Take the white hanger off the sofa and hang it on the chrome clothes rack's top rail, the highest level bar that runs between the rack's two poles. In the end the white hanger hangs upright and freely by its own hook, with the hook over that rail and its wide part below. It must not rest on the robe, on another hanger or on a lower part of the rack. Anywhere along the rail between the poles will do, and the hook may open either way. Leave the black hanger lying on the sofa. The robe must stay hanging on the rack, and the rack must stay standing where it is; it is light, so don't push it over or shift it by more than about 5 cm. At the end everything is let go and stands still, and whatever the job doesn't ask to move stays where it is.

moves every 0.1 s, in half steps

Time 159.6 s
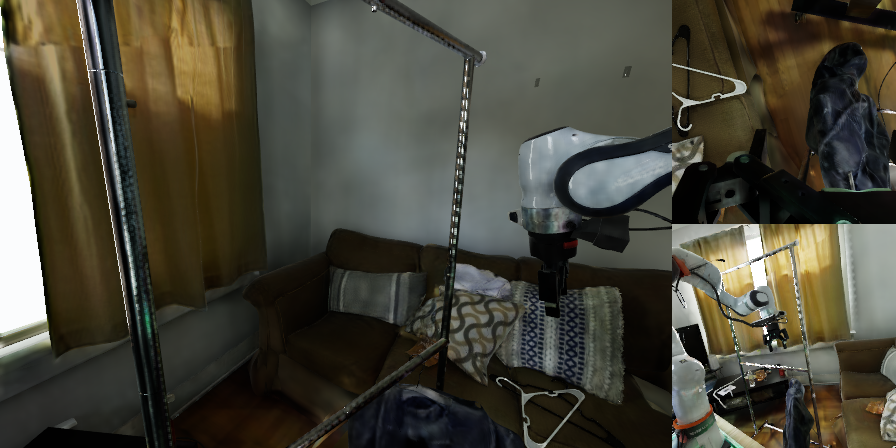C512 R617571373526597499430518431084e658467276

R519524515498490501460
R541548531499480503460
R566576550497468505460
R585596563497460505460
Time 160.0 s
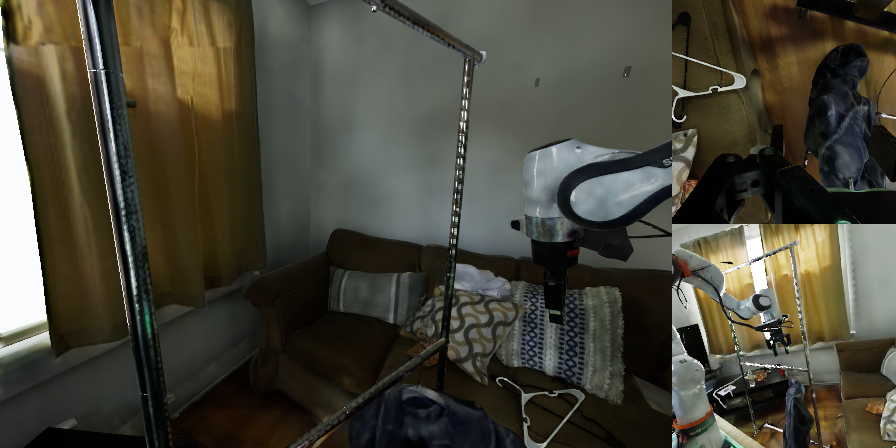C512 R622577377524597501437516424058e658467278

R595604569497456503464
R594606571497454503474
R591606570497454503483
R587604571499452503493
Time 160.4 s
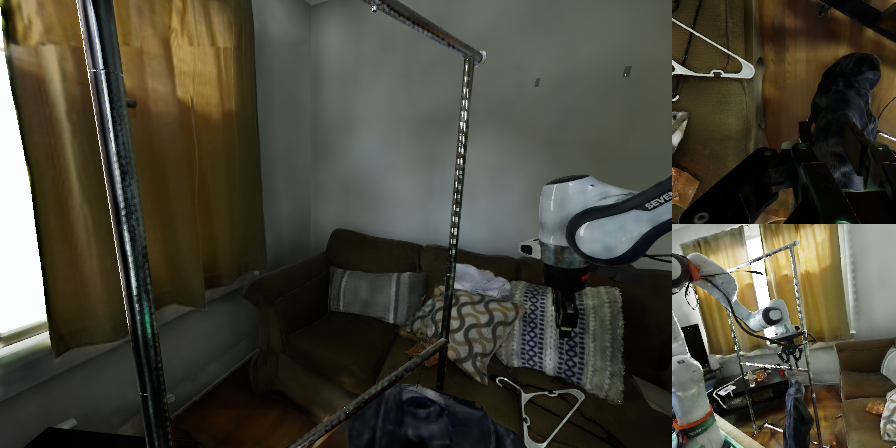C512 R636593387521598503454513412026e656468287

R588604573499452503500
R588604573499452503500
R591604574497452503500
R589606575497452505500
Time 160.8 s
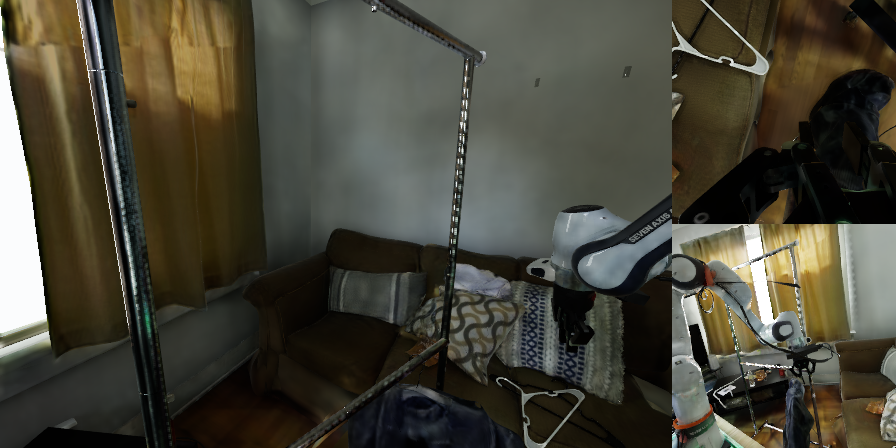C512 R649609396517598507476511403026e654472301

R586606580497454505500
R585606584497454505500
R584608587497454505500
R582610587497454505500
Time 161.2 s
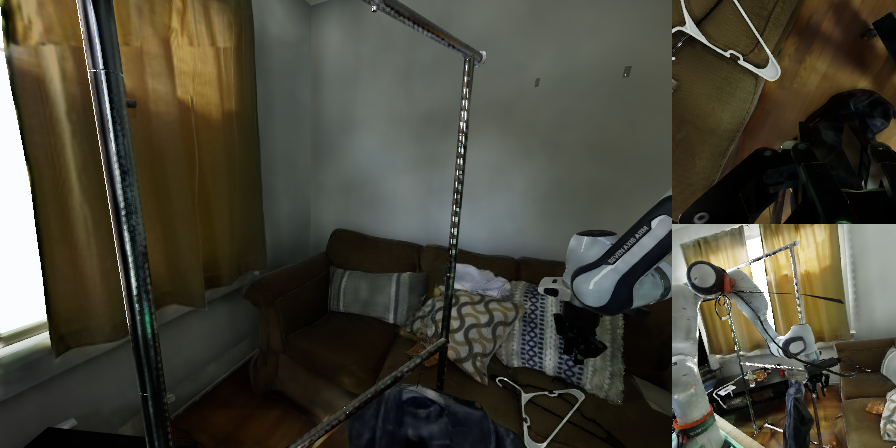C512 R663624404513599508499508400026e655479316

R578614587497456505500
R576618587498458507500
R572620588500458506500
R572624588500460506500
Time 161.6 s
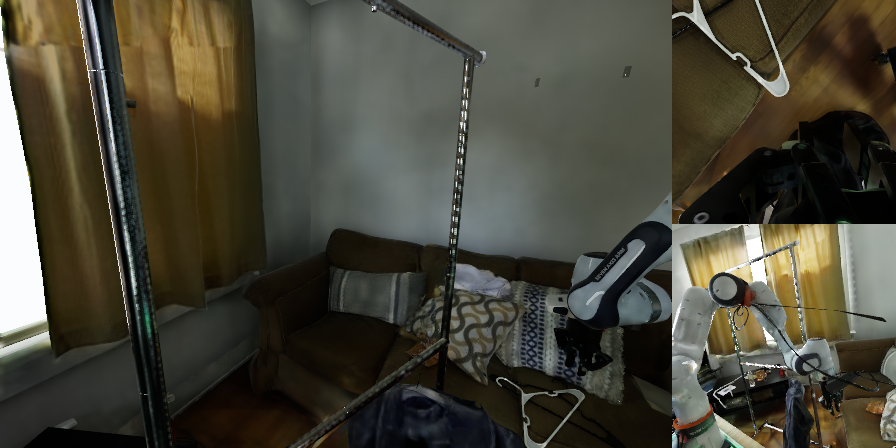C512 R676641413510599508521506402026e662491331

R569626587500462506500
R567630586501462508500
R562634583501464508500
R560636584502466506500
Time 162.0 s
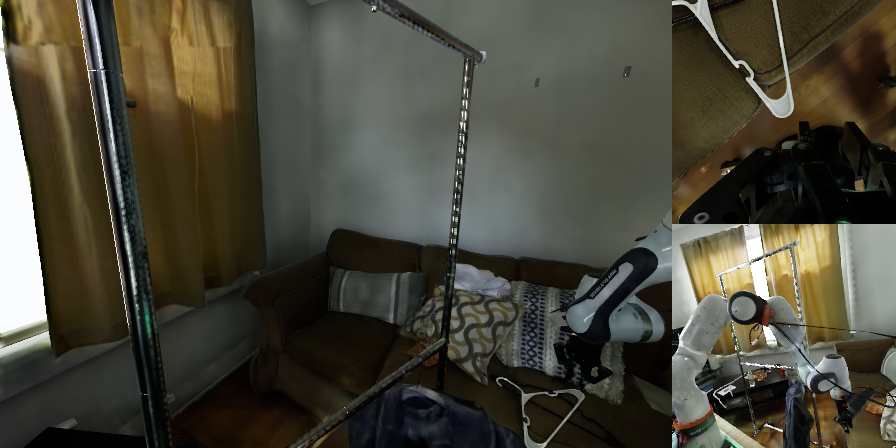C512 R686659421505600507538505408026e673507343

R554640577502470506500
R549644575503472503500
R535636564503478503500
R528628556503484501500
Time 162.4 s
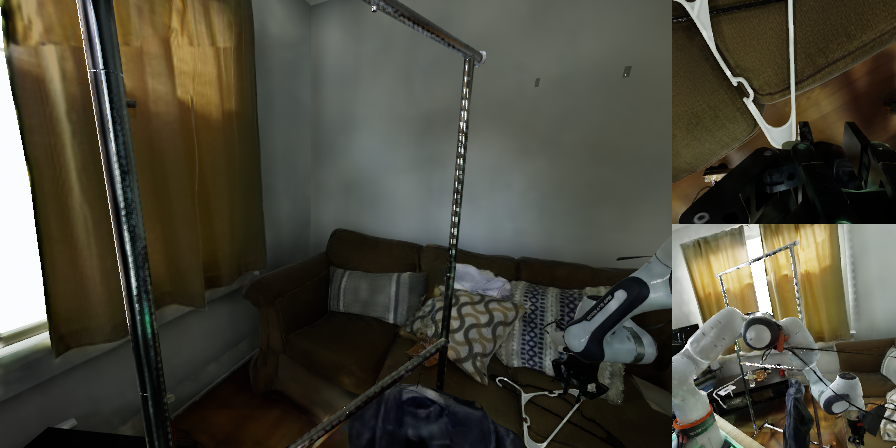C512 R693679428502600507549505413026e681526349

R517608547503490501500
R511592541503492501500
R507558536
R505530530
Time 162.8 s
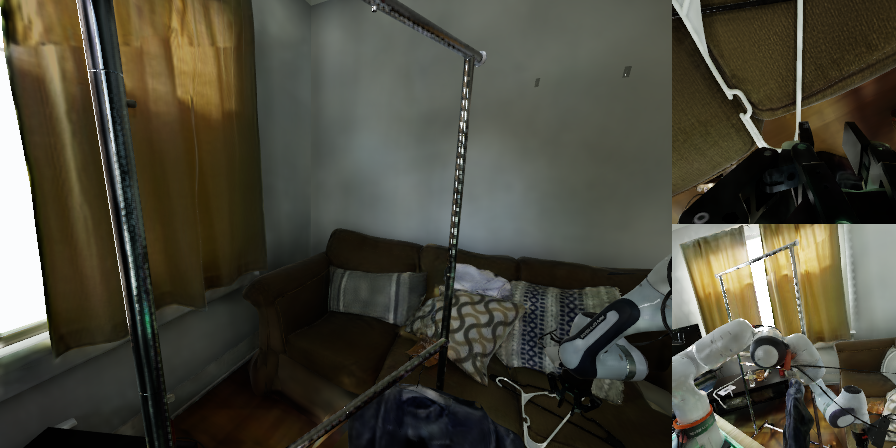C512 R694691430502600507551505414026e682539352

R506510525
R506500519
R507498515
R506500511
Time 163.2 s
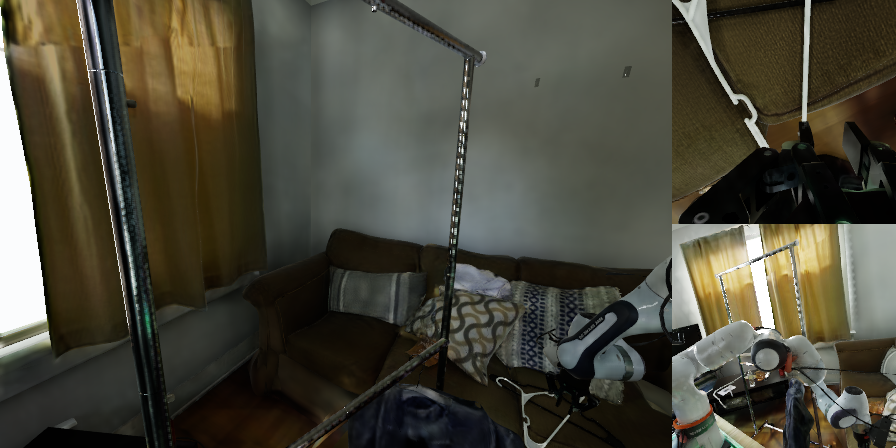C512 R694692433502600508552506415026e683542352

R504500507
R503502503
hold
hold
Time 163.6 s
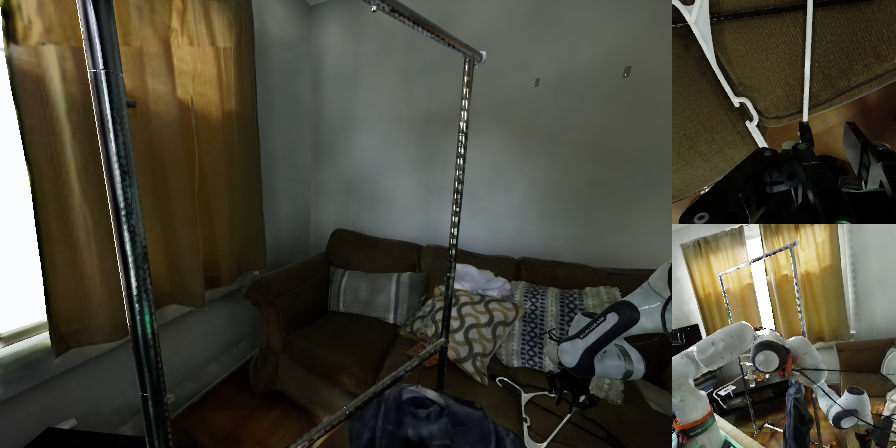C512 R695693433501600508552506415026e684543352

hold
hold
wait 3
R504528505
R510556512503500501500
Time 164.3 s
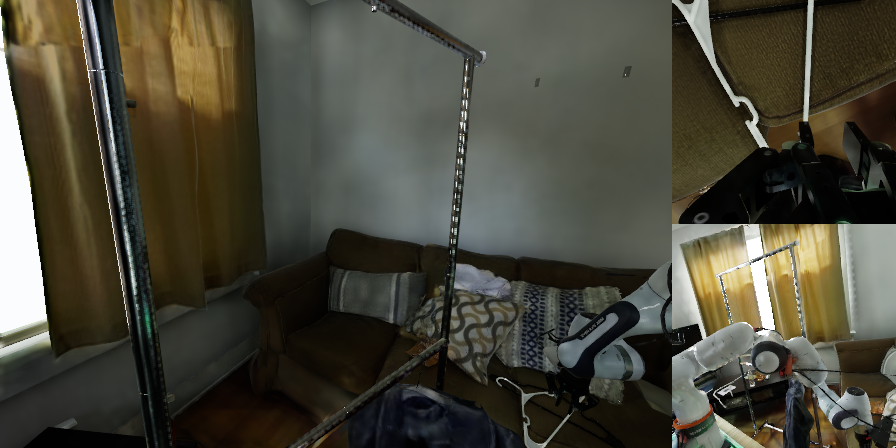C512 R695694433501600508552506415026e684545352

R516590518
R520616523505500503500
R519618526505502503500
R515612529507502502500
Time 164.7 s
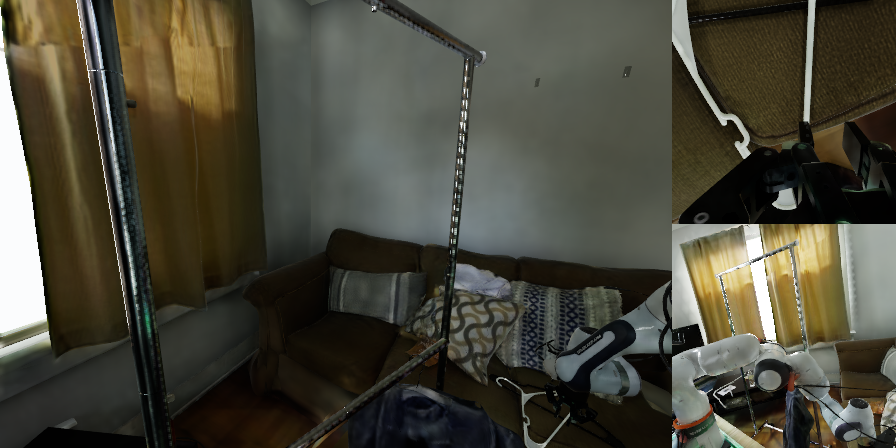C512 R697708434500600508552507415026e684558351

R511594528507500502500
R507578529507500502500
R505560528
R504550526
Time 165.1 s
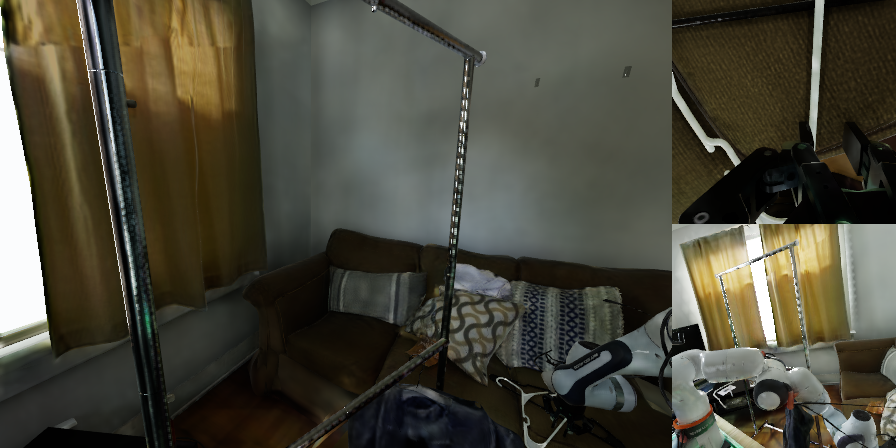C512 R697719436499600510552509415026e684573348

R503540522
R502534518
R498524515
R498516513
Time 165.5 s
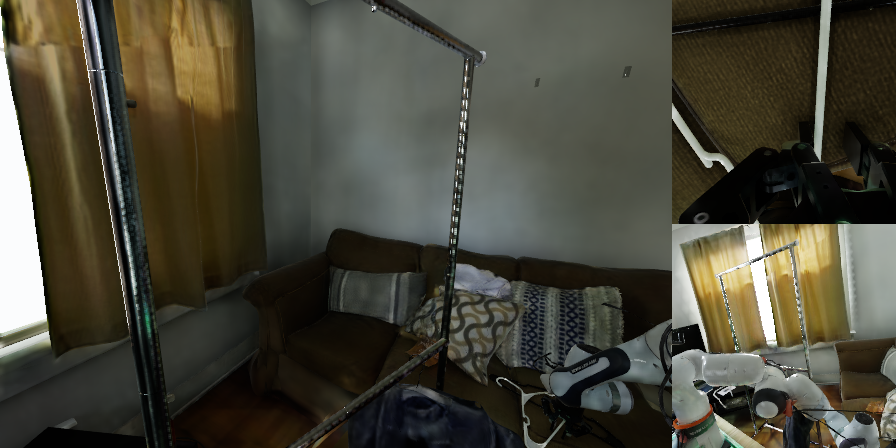C512 R698722437499600509552509415026e683580346

R497516511
R497516509
R496516508
R495514506
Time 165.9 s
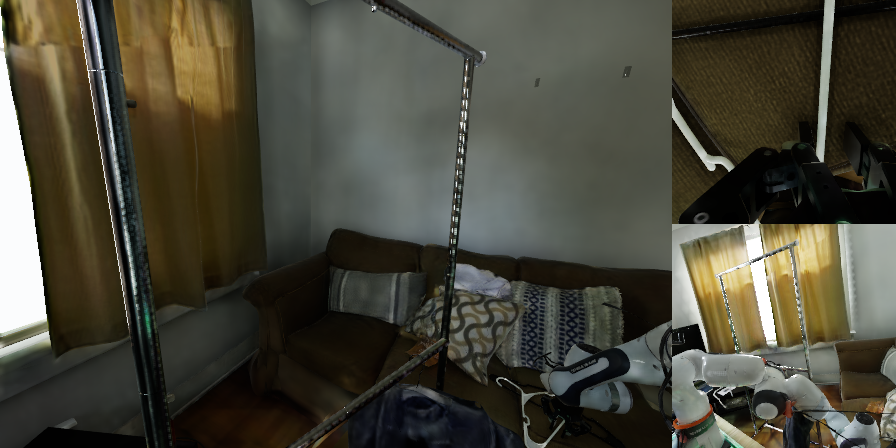C512 R698722438499600509552509415026e683581345

R495514506
R495514506
R495514506
R495514504504498499474
R495514504504498499474
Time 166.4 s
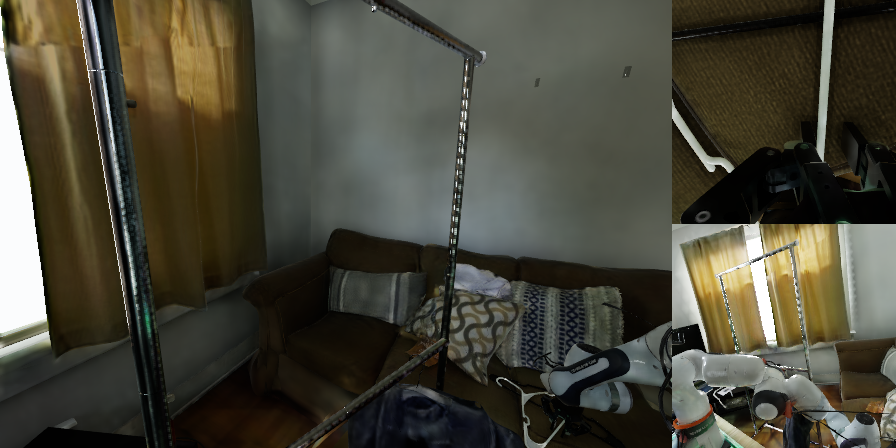C512 R699722438499600509552508415019e682581345

R493514504504500499477
R490514507506500498487
R489514506506500498494
R488514502504500499494
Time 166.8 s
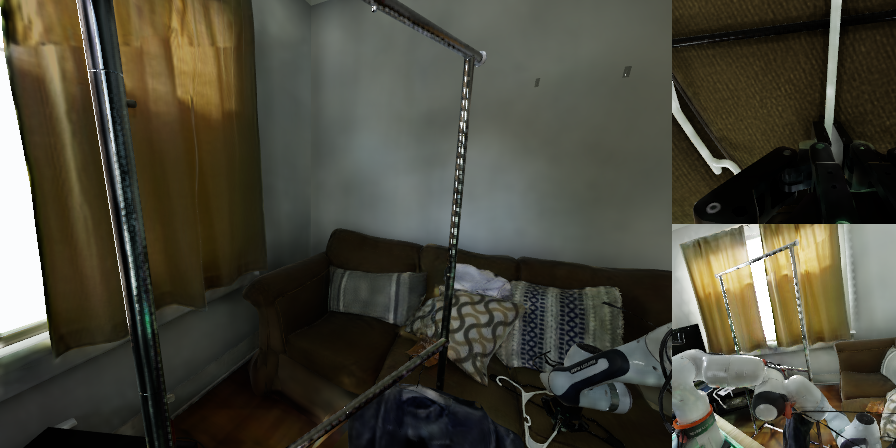C512 R699722440499599511552510415006e682582345

R491516492500500500494
R494516487
R496518482
R497522476
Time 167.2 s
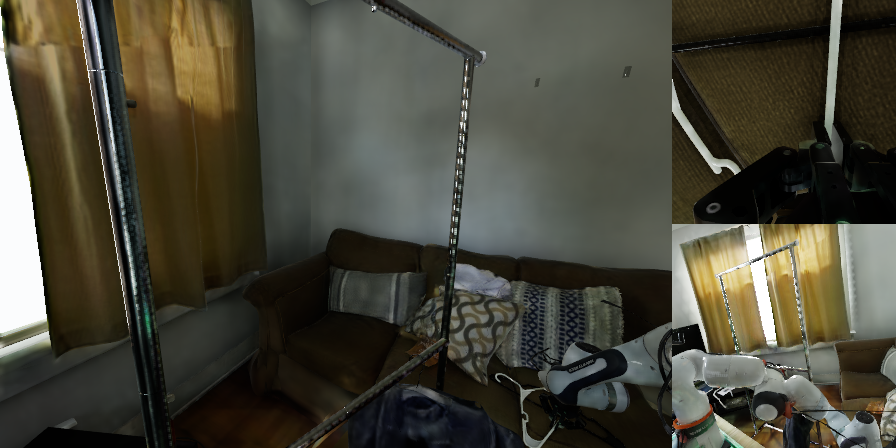C512 R698721441500599513552511415006e681582345

R497522476
R495520477
R494518481
R495514483
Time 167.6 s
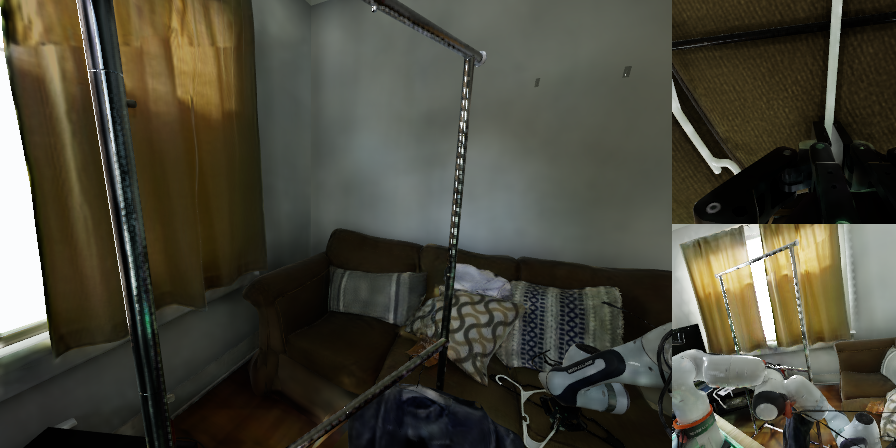C512 R698722440500599512552511415006e681583345

R495514483
R495514485
R495514485
R495514485
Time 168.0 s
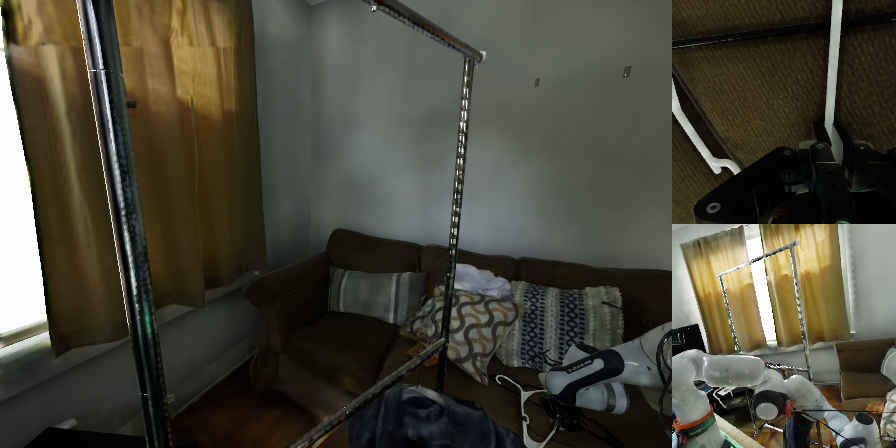C512 R698722440500599512552511415006e680583345

R495514485
R495514485
R495512485
R495512485e509504495
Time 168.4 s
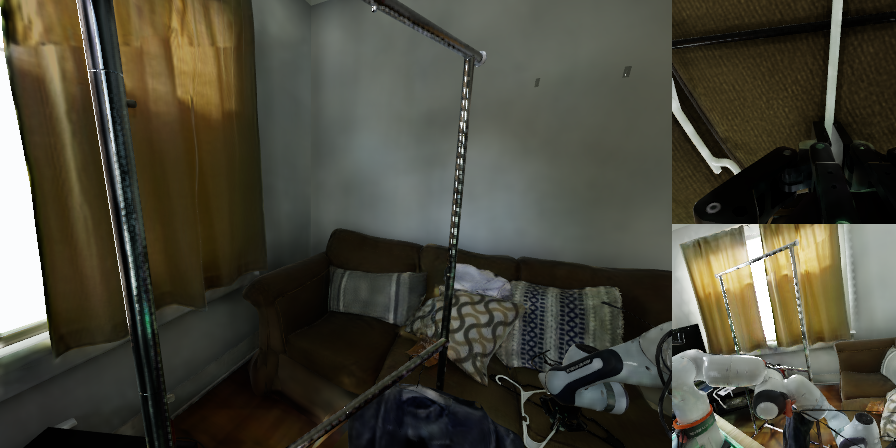C512 R698722440500599512552511415006e680583345

R495512485
R495512485
R495512485
R495512485
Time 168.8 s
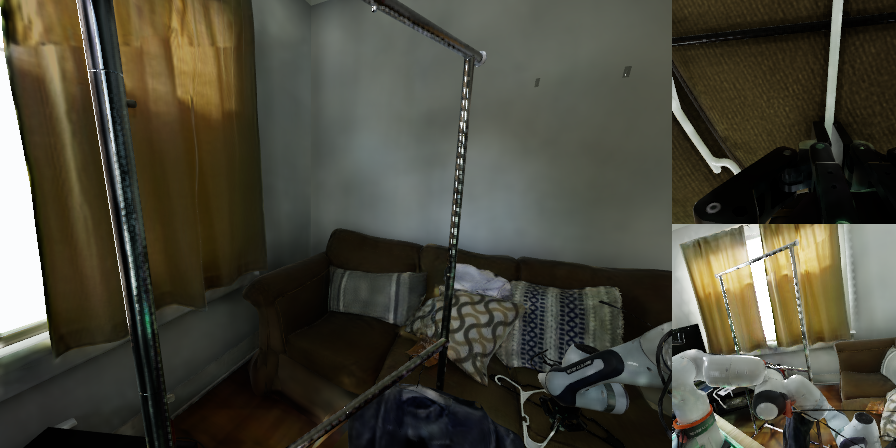C512 R698722440500599512553510416006e680583345

R495512485
R495512485
R495512485
R495512485
R494488481496504501494
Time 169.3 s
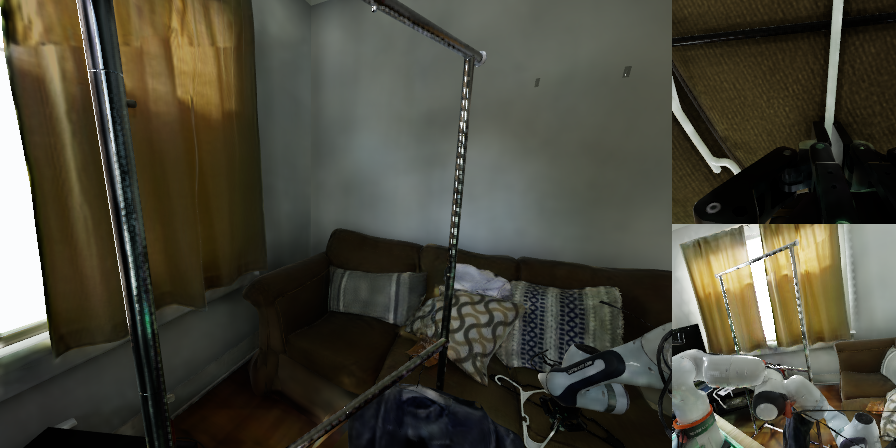C512 R698722440500599512553510416006e681582345

R491462478494506502494
R485420473489508499494
R478380469482510497494
R469338468477514495494
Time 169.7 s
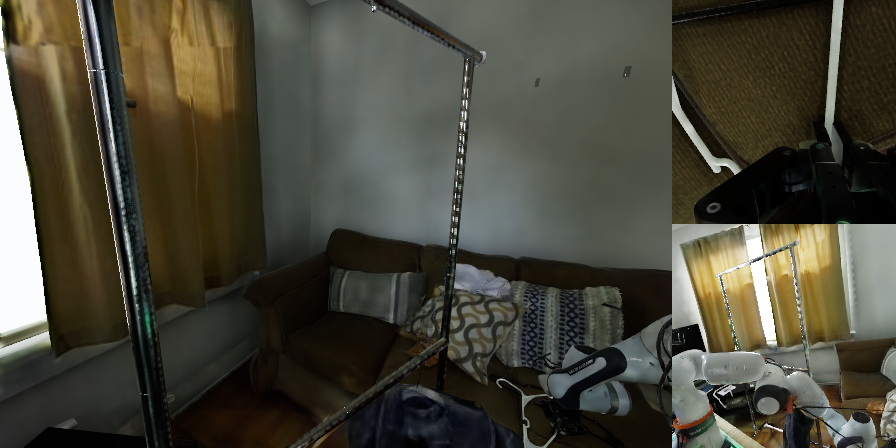C512 R695722434499600507550507414006e681576347

R484340490485512492494
R505342523494508489494
R524354549503506491494
R533366563508504491494
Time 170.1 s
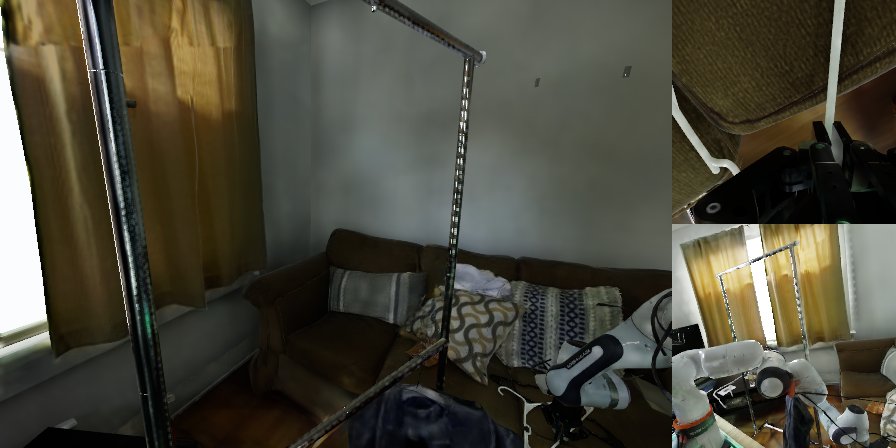C512 R690717426500600498547498412006e680565351

R533376571510504493494
R531380578512502492494
R528384583513502494494
R511346576508506491494
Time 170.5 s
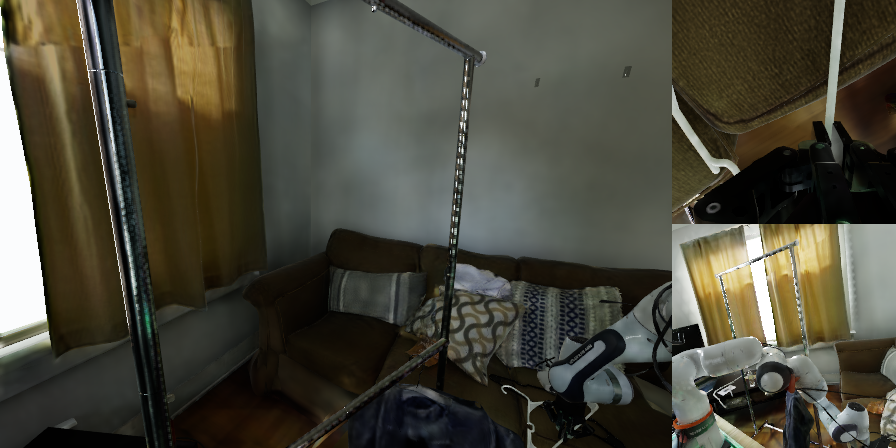C512 R691713426502600497546497411006e680560352

R508358573506506492494
R492334553500510487494
R494364546503506491494
R482348535500510487494
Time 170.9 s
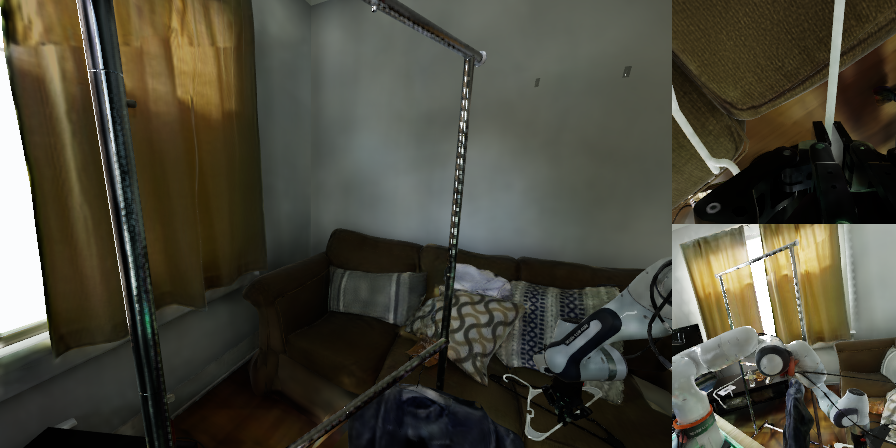C512 R690699427505600493541491409006e677547354

R472332525498514486494
R481354531500512487494
R471338528502514487494
R464328520503516484494
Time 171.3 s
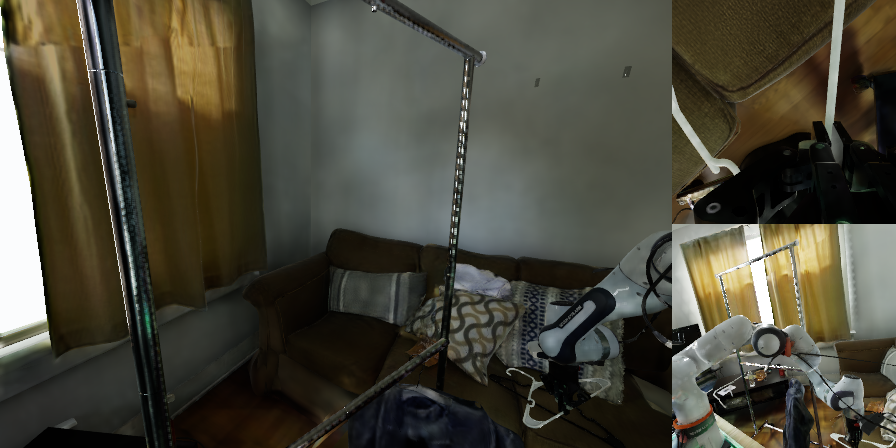C512 R686685424511598486534483407006e670534353

R472356524505512488494
R462344520507512487494
R454334514508514487494
R465360522509510489494
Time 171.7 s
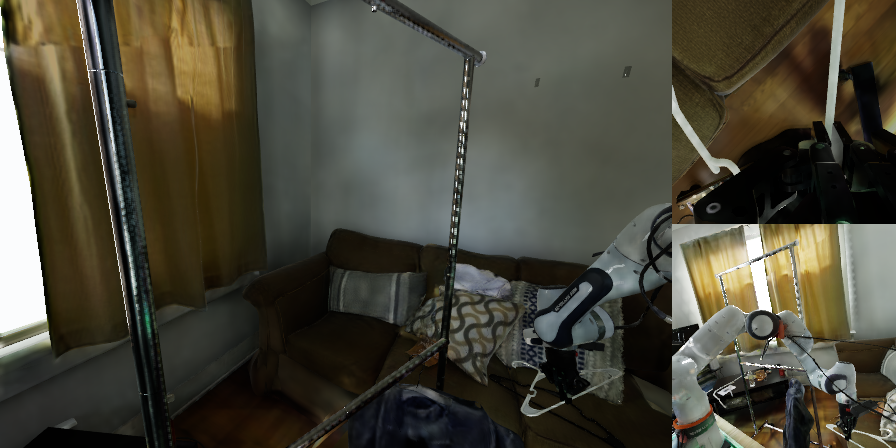C512 R680671419517597482525478406006e663521350

R457346516510510486494
R449338510514512485494
R460364519513508489494
R451352511515508487494
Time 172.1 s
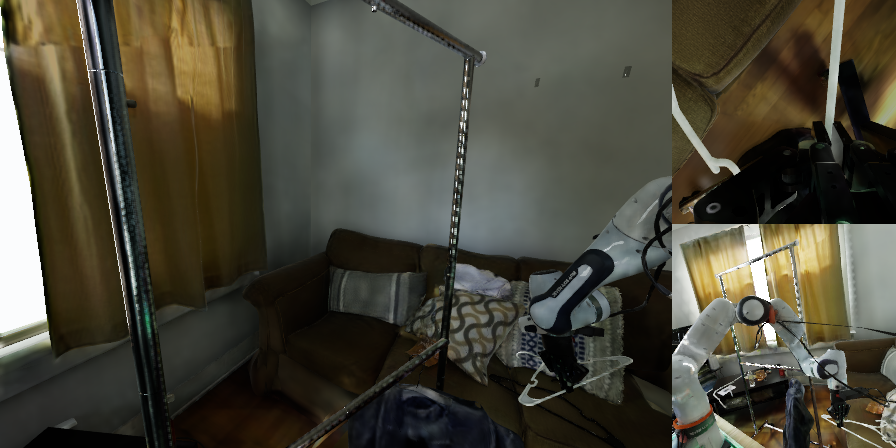C512 R675657415523595480517476404006e656509345

R445342505519510486494
R456366514517506488494
R444354509521506487494
R437344501525508486494
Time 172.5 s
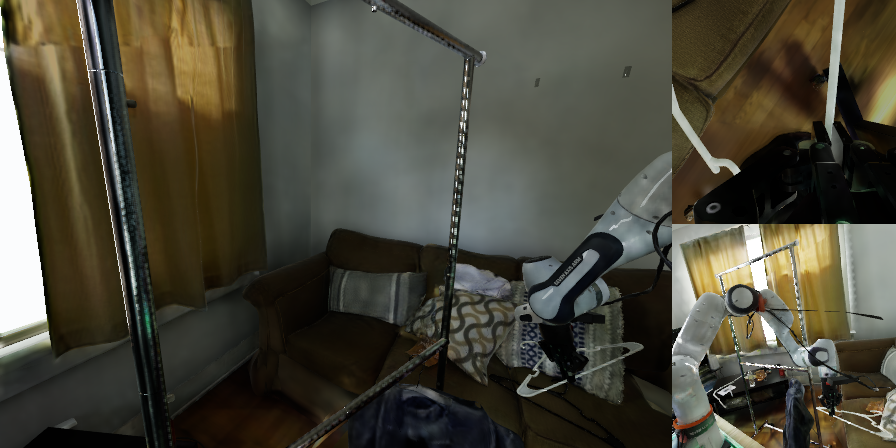C512 R670645410529594481511477403006e651499338

R449370512522504489494
R438358503524504488494
R432348498527506487494
R424334491533506483494
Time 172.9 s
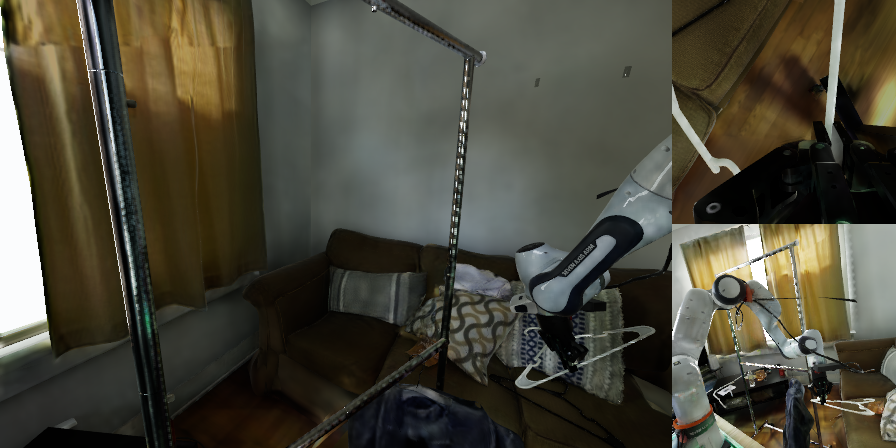C512 R662630404539591486503483402006e646488327

R435362501529504491494
R429358495531502490494
R428352491534504489494
R418340486539504485494
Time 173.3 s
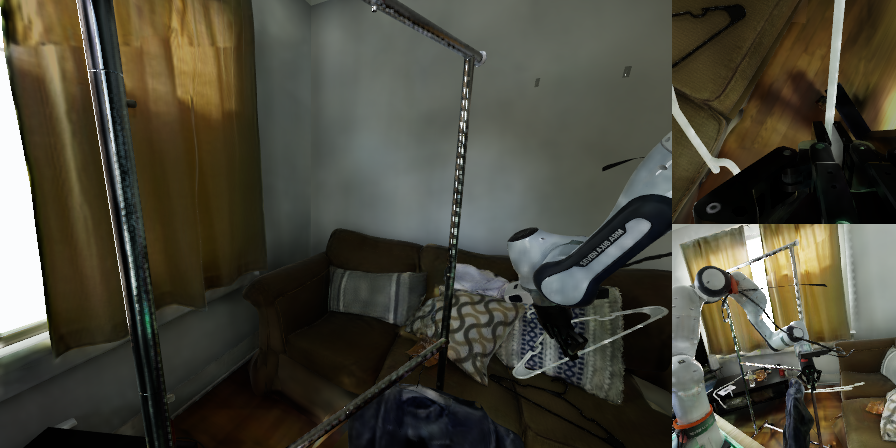C512 R654615397547588493499493400006e645479314

R430366497534500494494
R422362493536500493494
R419356490541500491494
R409344483547500489494
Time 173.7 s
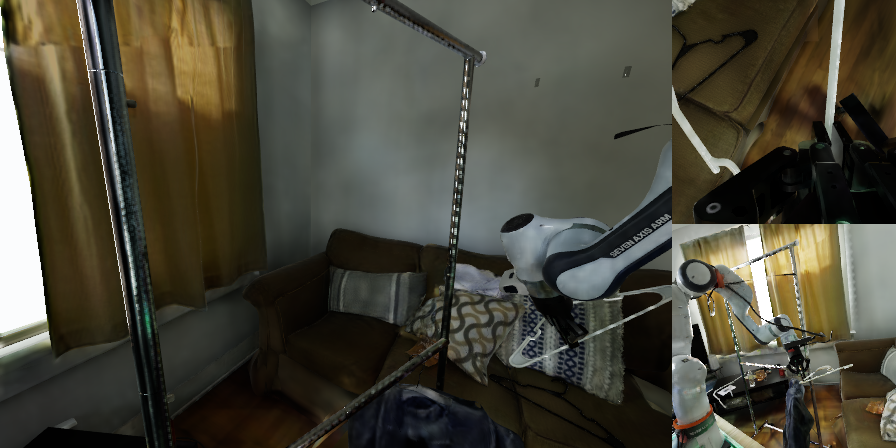C512 R645601391555583504497507400006e647473301

R420368494538498494494
R415364491541498496494
R413358490544498494494
R400346488552498492494
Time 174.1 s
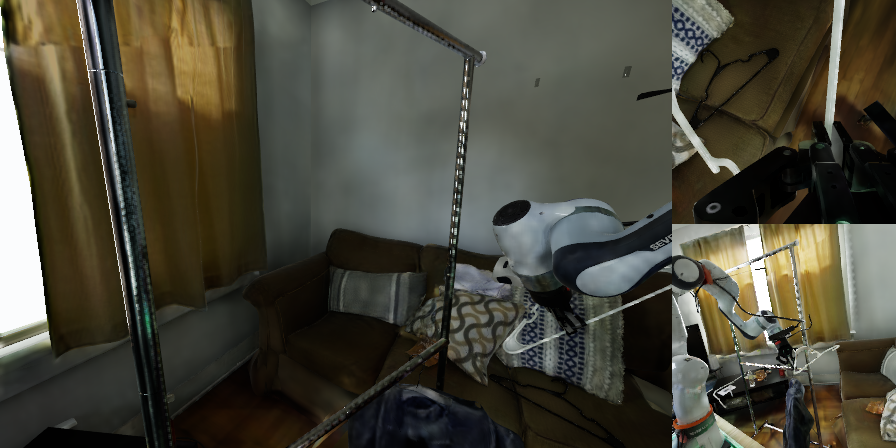C512 R636588385562577517497523403006e650469291

R415372495541496497494
R410368493544494499494
R406360494547496498494
R422382504540496500494
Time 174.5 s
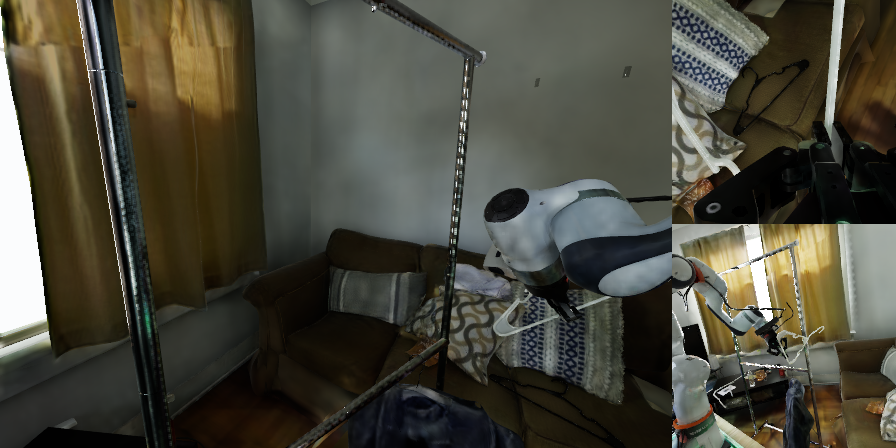C512 R626575380566568531500541409006e652468283

R405372498544494501494
R394362502549494501494
R409380510539494504494
R395370506544494505494
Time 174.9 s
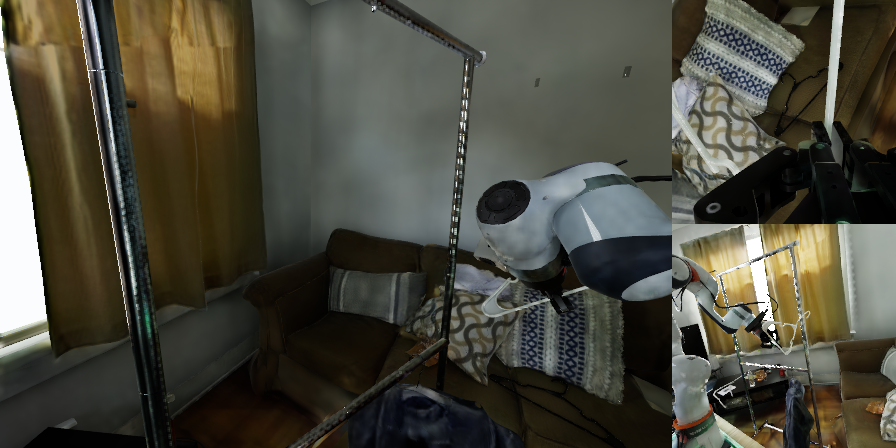C512 R616564376568559544504557418006e652467279

R386360511548494506494
R402380514540494506494
R388374512542494508494
R378368520547494508494
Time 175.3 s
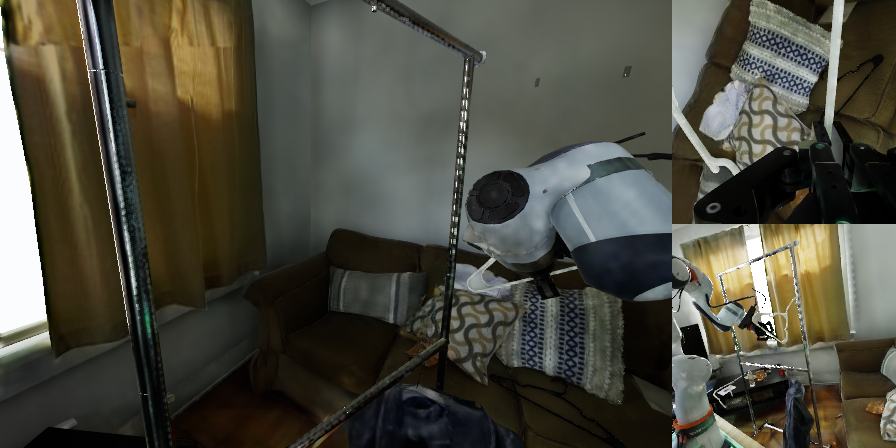C512 R606551376567548557506573431006e651467277

R396390522537494509494
R383386522539494511494
R376378531542494512494
R393396527533496511494
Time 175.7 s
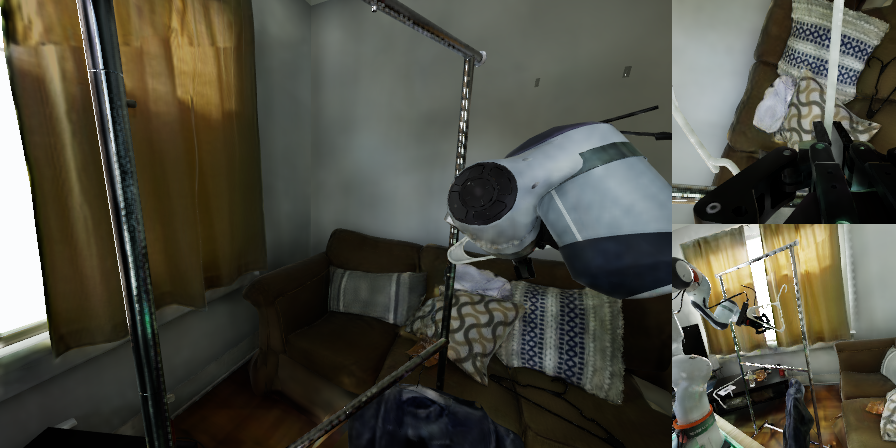C512 R594539378565536567508585447006e647468278

R383390528535496512494
R374380538542494512494
R395398531533496511494
R387394534533496513494
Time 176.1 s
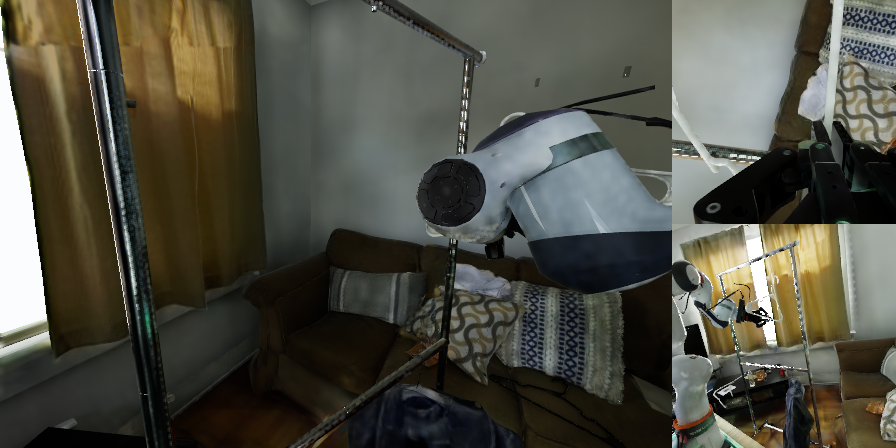C512 R582528381562524575508593464006e641470282

R379384540538496513494
R400398534531498513494
R392394536533498513494
R385386542537498511494
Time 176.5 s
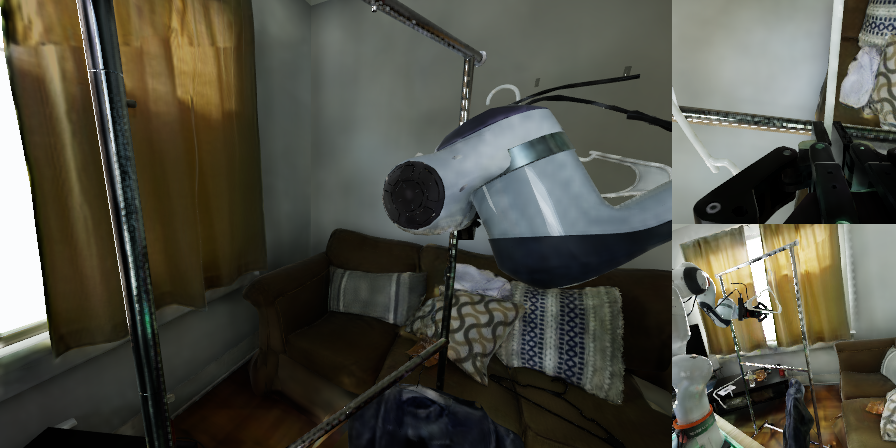C512 R571517386559510580508598481006e634472287

R375370548543498511494
R400398536531500511494
R412408532528502510494
R418408532528504510494
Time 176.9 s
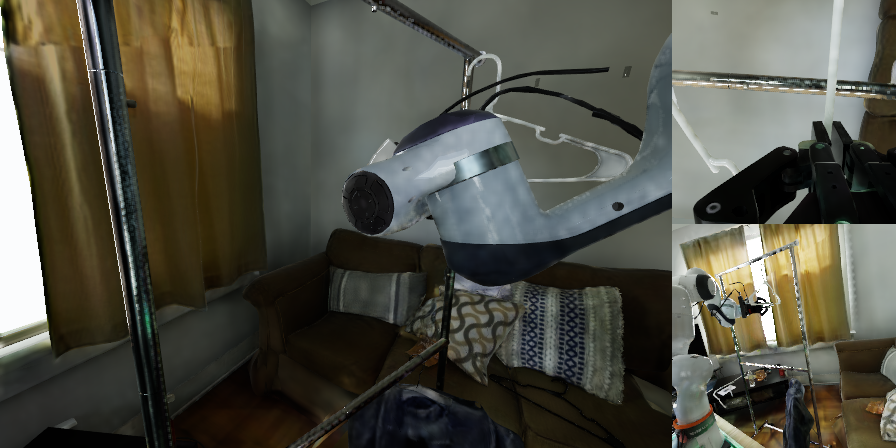C512 R558507391557495582508600500006e625477292

R436420524522504510494
R455438516512504511494
R474452510504504511494
R483452505501504510494
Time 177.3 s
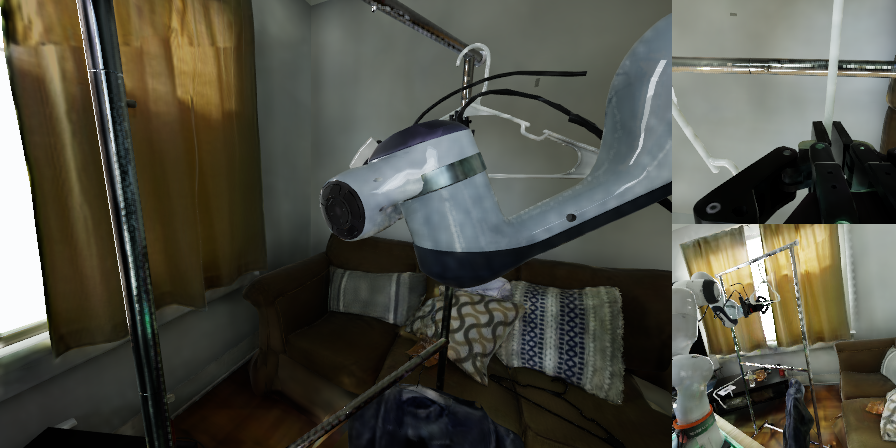C512 R552504394557490581508599507006e620481295

R487450504501504510494
R489452504501504508494
R489456504501502508494
R493466504
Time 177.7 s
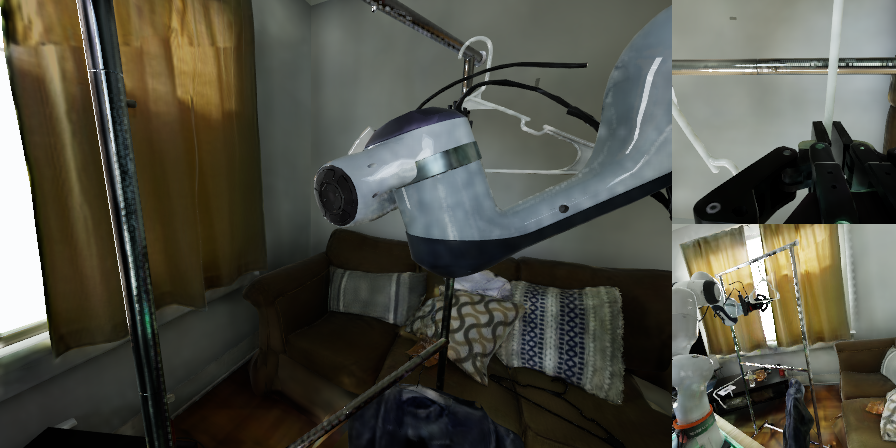C512 R551500394558491581505600508006e619481295

R495476504
R499486503
R499496503
hold
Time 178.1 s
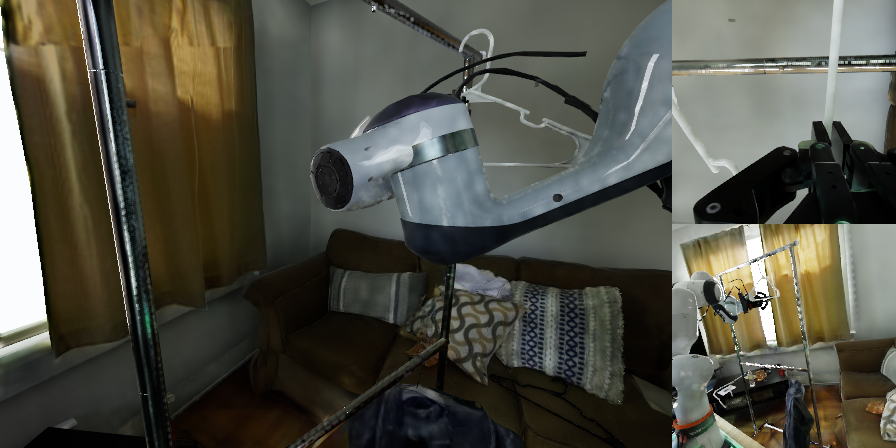C512 R551497394559492580504600507006e619482296

hold
hold
hold
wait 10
R498468501
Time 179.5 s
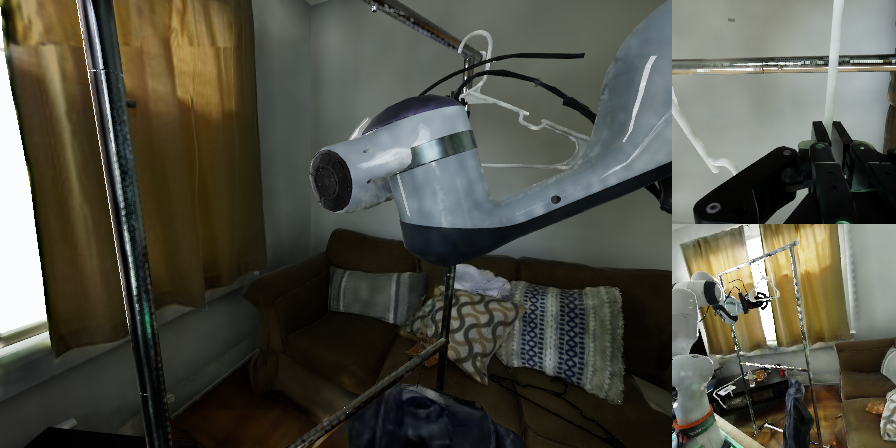C512 R551498394559492580504600507006e619482296

R493438504497498499494
R484406509
R477386514494496500494
R457392528494496500494
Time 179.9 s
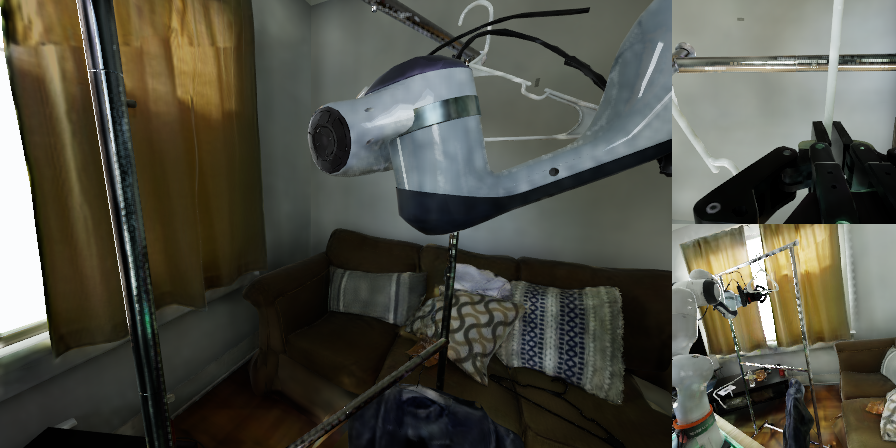C512 R550486394559491580505600508006e619481295

R438404543494494500494
R420444559494496500494
R410484568
R418514566
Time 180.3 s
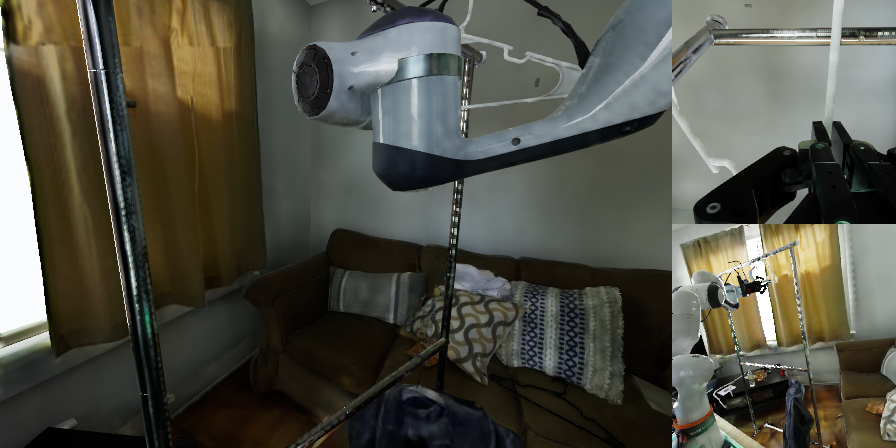C512 R543472399556492582506600506006e614485297

R428538558
R442546548
R453544538
R467538527
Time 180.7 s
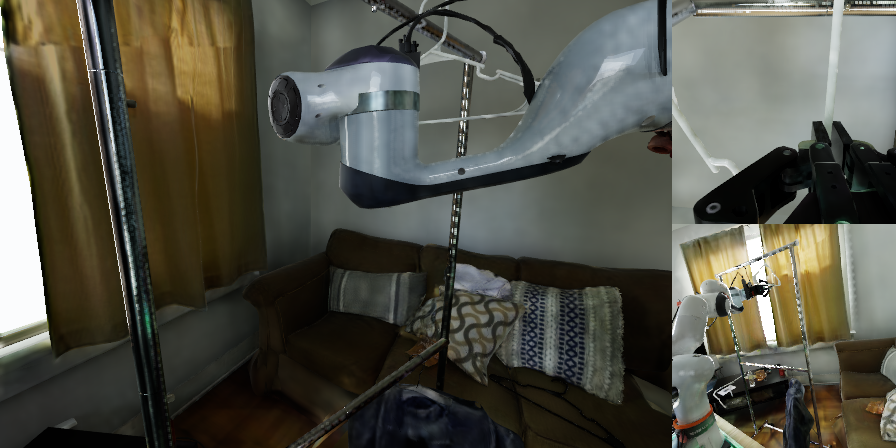C512 R535477405557492582506600506006e605496302

R478532522
R485528517
R488524514
R490520514
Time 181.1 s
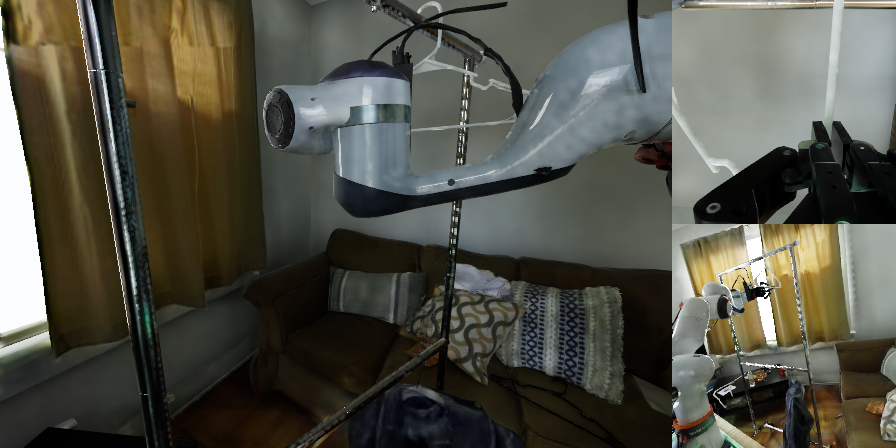C512 R533481406557492581506600505006e602498303

R491522511
R491524511
R493528511
R493528511
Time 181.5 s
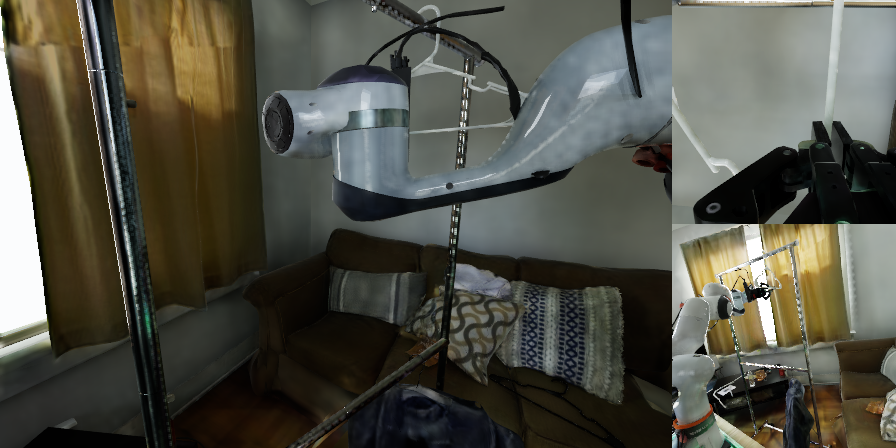C512 R533482406557492582507600505006e602499303

R495524510
R497520509
R496518508
R496516508
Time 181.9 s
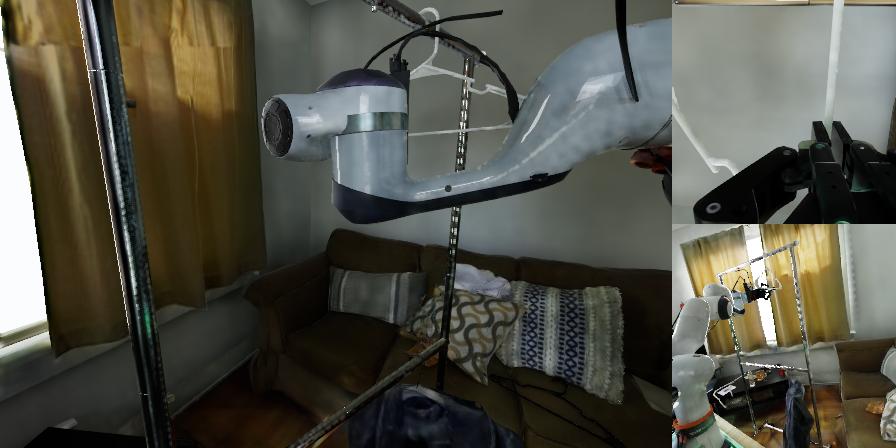C512 R532483406557492582507600505006e602499303

R496516508
R498516507
R498512507
R500508506
